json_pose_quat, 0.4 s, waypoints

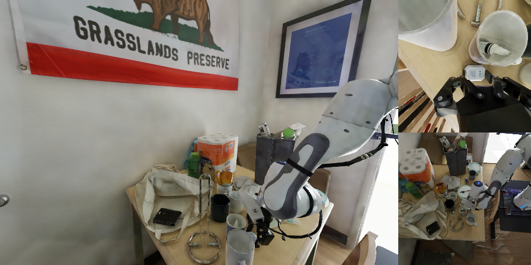R 524 91 18, 17 17 -97, 88 -47 7, 60. Camera 262 582 563, 77 -60 -20, -61 -79 2
{"arm": {"position": [0.524, 0.091, 0.018], "rotation": [0.028, -0.850, -0.513, -0.120], "gripper": 0.060}}

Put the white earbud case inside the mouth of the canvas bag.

{"arm": {"position": [0.514, 0.083, 0.062], "rotation": [0.031, -0.849, -0.514, -0.117], "gripper": 0.020}}
